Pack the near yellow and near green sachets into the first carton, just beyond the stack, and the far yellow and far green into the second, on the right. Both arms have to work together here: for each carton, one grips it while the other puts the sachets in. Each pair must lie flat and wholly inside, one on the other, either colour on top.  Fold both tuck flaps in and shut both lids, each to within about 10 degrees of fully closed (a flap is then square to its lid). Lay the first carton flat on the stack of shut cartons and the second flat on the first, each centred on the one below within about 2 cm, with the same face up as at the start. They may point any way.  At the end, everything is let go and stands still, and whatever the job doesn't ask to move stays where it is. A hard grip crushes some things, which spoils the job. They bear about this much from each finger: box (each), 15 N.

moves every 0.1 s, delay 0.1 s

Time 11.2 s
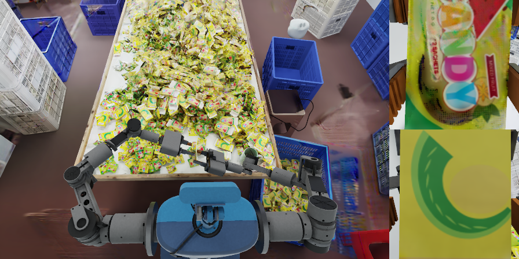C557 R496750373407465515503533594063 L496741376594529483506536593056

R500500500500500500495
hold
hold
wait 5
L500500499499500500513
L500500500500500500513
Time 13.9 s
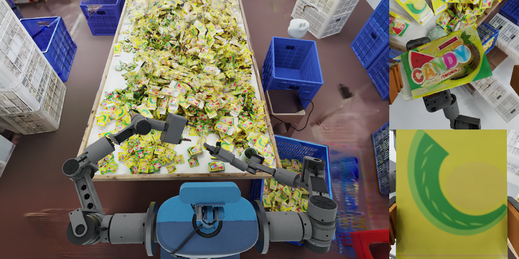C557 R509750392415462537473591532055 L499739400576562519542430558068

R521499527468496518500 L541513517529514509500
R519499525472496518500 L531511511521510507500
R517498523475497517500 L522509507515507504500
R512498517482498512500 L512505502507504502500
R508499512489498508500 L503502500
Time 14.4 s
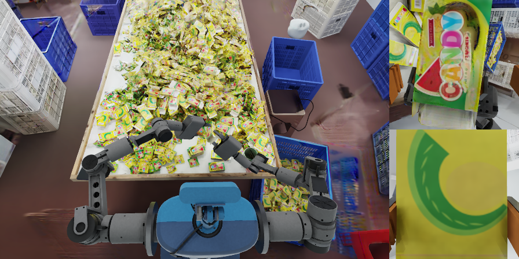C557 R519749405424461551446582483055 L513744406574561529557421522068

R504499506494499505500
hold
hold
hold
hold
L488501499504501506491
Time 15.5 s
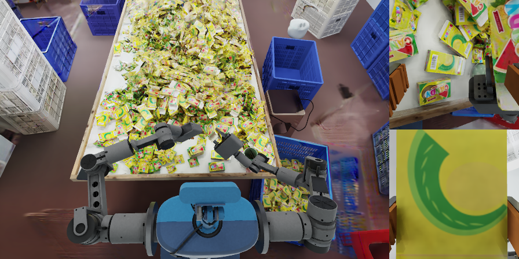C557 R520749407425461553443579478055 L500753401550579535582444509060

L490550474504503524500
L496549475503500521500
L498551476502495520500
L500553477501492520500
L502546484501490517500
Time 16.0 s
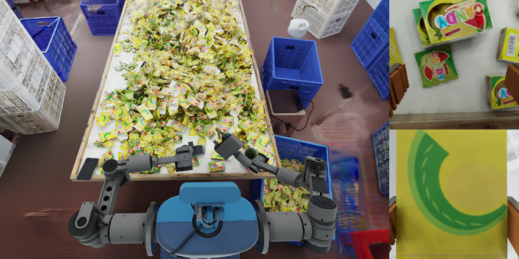C557 R520749407425461553443579478055 L496783387507591540599488511060

L502539491502487515500
L503528495501492508500
L504521495
L500511500
L500502500
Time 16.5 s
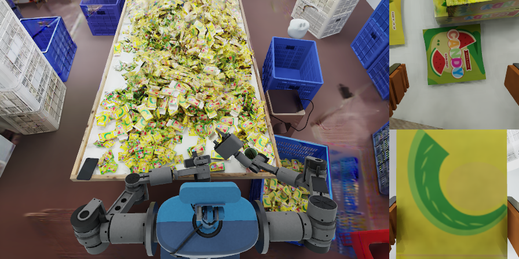C557 R520749407425461553443579478055 L496797385490591540597501523060

hold
hold
L500511502
L501523504500501500500
L500524502
L500520499
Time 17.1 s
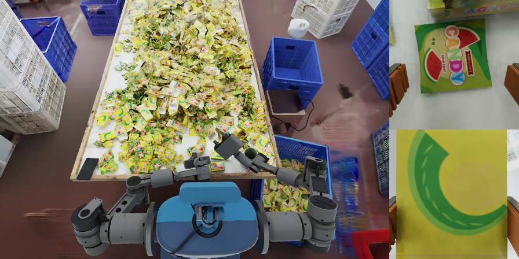C557 R520749407425461553443579478055 L497803386490591541597500523060

L500512499
L500506500
L500503500
hold
hold
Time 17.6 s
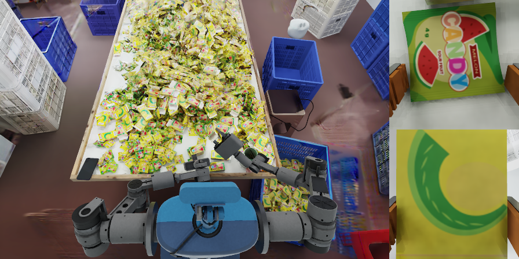C557 R520749407425461553443579478055 L496808386490591541597500522060

hold
L500500500500500500484
L500500500500500500484
L500500500500500500495
hold
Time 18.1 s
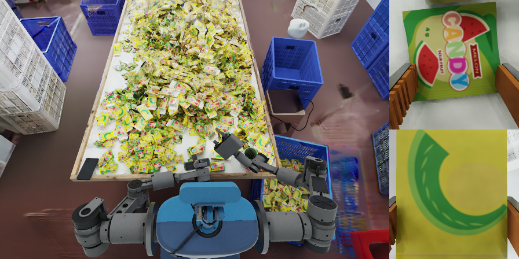C557 R520749407425461553443579478055 L496808386490591541597500522048

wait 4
L499487501
L499474502
L499465502502506494500
L501459501503514488500
L498449503503517483500
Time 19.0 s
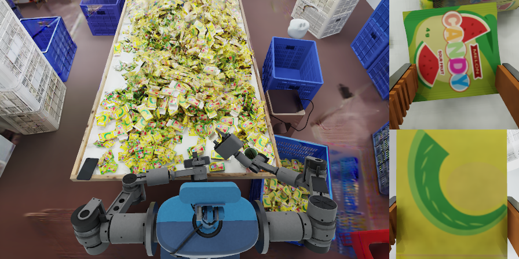C557 R520749407425461553443579478055 L498794385503590543599491511048

L500438502505518479500
L497436504506515480500
L498436505505511482500
L501435506504507482500
L505435502503506481500
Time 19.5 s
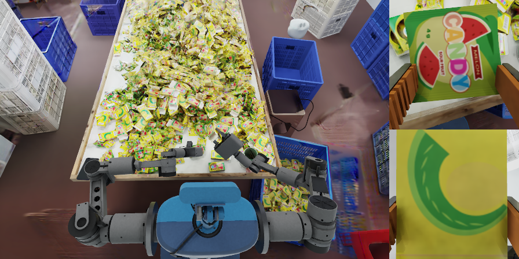C557 R520749407425461553443579478055 L499760386547577544588456484048

L514440500498505476500
L523443499493504470500
L528471497487502472500
L532497495483501476500
L527508499489500487500
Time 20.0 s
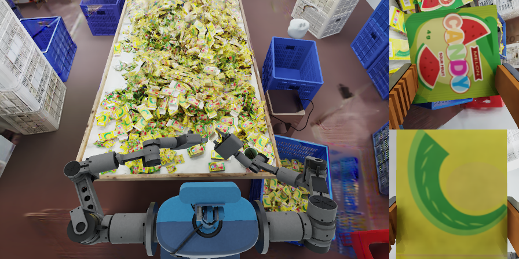C557 R520749407425461553443579478055 L510739386578553533559421488048

L521512503497500496500
L517513504
L515512503
L508506502
L502501500
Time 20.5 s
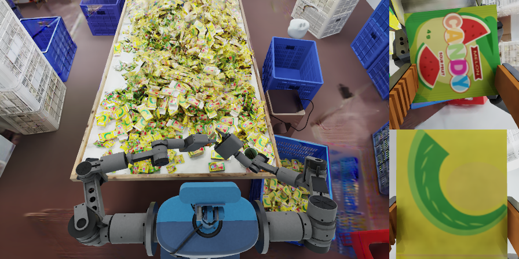C557 R520749407425461553443579478055 L520745387582549530553416492048

hold
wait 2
L501501504
L501503508499499501500
L501503508
L501502507
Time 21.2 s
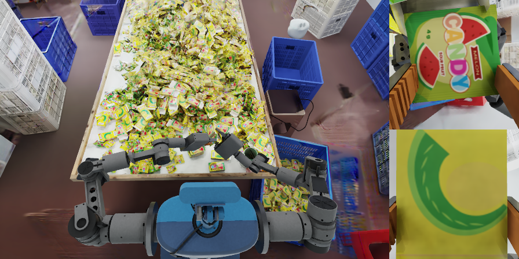C557 R520749407425461553443579478055 L520746390582549530553416494048

L497504506
L495506505
L498502504496498500500
L502498504492495501500
L503496506490493502500
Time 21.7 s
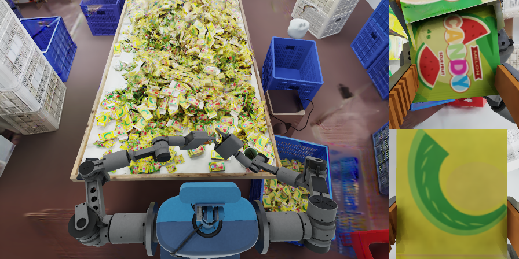C557 R520749407425461553443580478055 L519747393580552530554416501048

L505495505489493502500
L503497503494497501500
hold
hold
hold
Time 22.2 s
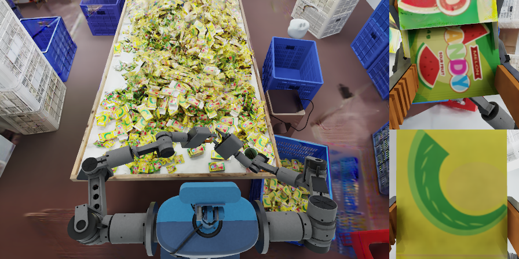C557 R520749407425461553443579478055 L520746394578556529555417513048

hold
L500503503
L501506507
L501505509
L501504509
L501502505
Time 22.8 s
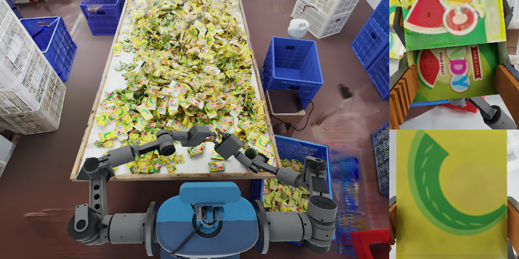C557 R520749407425461554443579478055 L520747398577556529555417512048

hold
hold
hold
L500500500501500500508
L500500500501500500508
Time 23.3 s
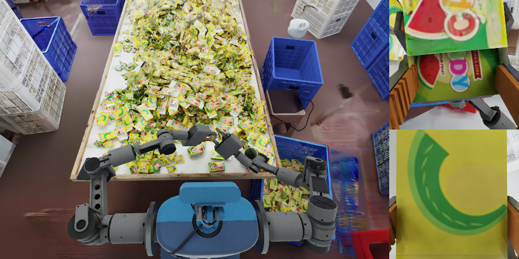C557 R521749407425461554443579478055 L521748398577556530555417512052

hold
hold
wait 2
L491492497
L481484494
L467487495504500507500
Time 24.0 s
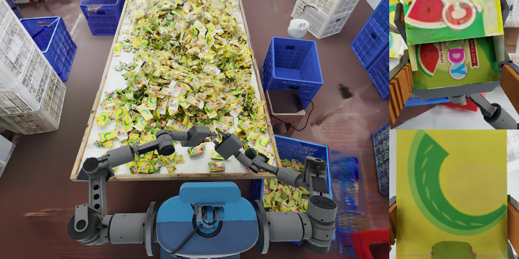C557 R521749407425461554443579478055 L518745396578556529555417511055

L457492495508500514500
L452510495509499521500
L450528497509498526500
L456539496506498526500
L461545494502496524500
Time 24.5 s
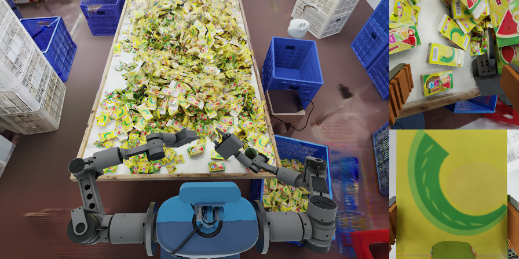C557 R521749407425461554443579478055 L492753394550577540583444504055

L466549494500494522500
L469551494499494522500
L473553494498491523500
L477555494498488523500
L488549494499489521500
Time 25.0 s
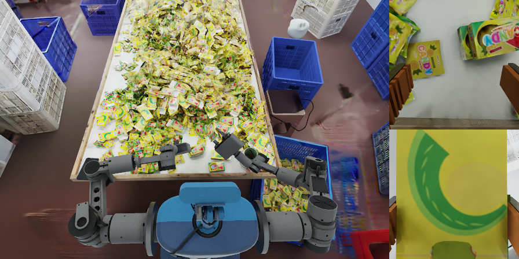C557 R521749407425461554443579478055 L477779391511590541596480517055

L493543497500488518500
L500531497500493509500
L503521498
L501511500
L500502500
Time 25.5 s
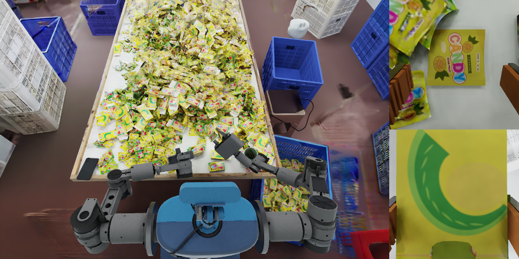C557 R521749407425461554443579478055 L474797390486591540595501531055

hold
hold
L500511500
L501523500
L501523500
L501520499
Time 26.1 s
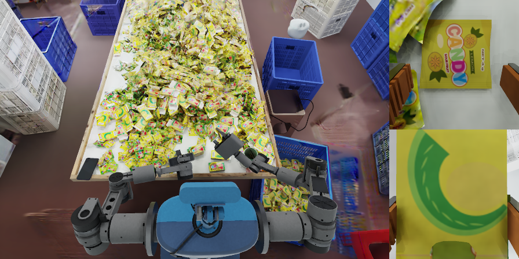C557 R521749407425461554443579478055 L474804390487591540595500531055

L501513499
L500506500
L500502500
hold
hold
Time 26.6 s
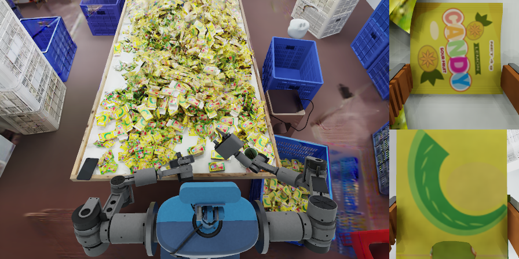C557 R521749407425461554443579478055 L474808390487591540595500531055

hold
L500500500500500500489
L500500500500500500490
hold
hold
hold
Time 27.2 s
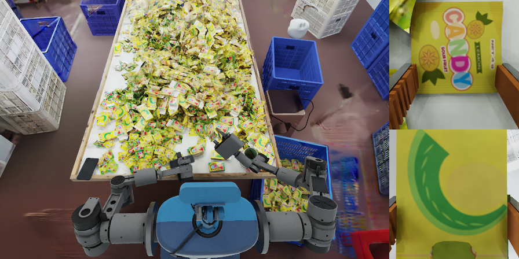C557 R521749407425461554443579478055 L474808390487591540595500531048

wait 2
L499487501
L498474502
L500464501501505495500
L503458501502509489500
L506448502505512484500
L513441500506515480500
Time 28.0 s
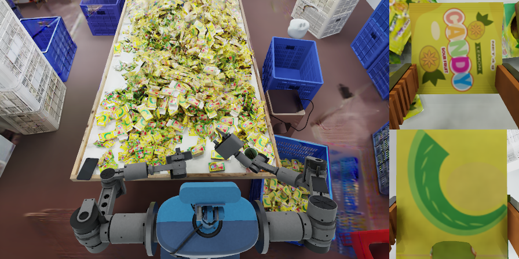C557 R521749407425461554443579478055 L477787389506590544597485517048

L517439500506513481500
L518440501506510482500
L523440500505509482500
L527443499504508482500
L532446498501507481500
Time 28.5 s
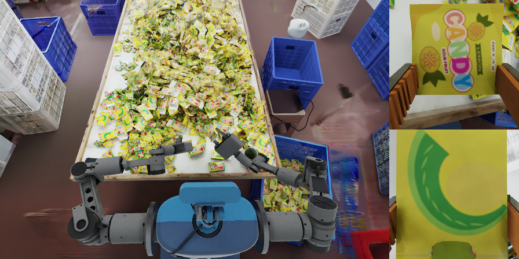C557 R521749407425461554443579478055 L489755389546576547587451495047

L537449497499507479500
L545465494492505475500
L550480491484504472500
L539497496487502481500
L528510500491500489500
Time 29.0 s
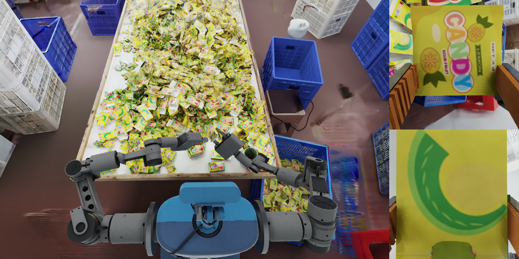C557 R521749407425461554443579478055 L510739387576556534560420498047

L520513503496500495500
L515511506
L508506503
L502501500
hold
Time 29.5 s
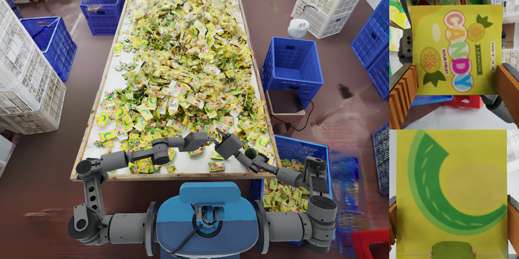C557 R521749407425461554443579478055 L518744389580552531554416503047

hold
L503503500
L506505501501501500500
L504503502
L501502503
L500502506
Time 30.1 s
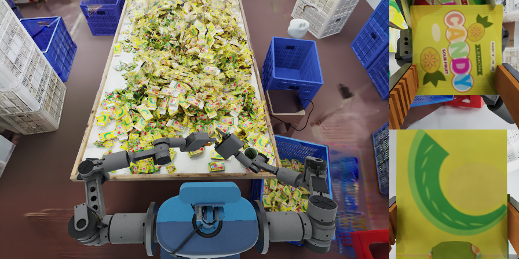C557 R521749407425461554443579478055 L520746389580552531554416501047

L500502508
L498504506
L495506504
L498502504495497501500
L502498504491494502500
